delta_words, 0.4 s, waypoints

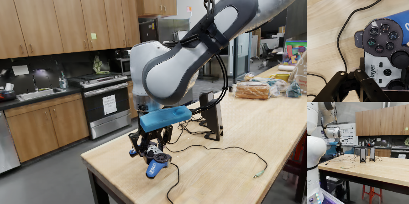R -27 342 523, 0 100 2, -90 0 -45, 51. Camera 413, -2 30 95, 100 8 0

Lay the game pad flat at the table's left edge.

R left 21 down 36 near 2 tipnear 1 close 40
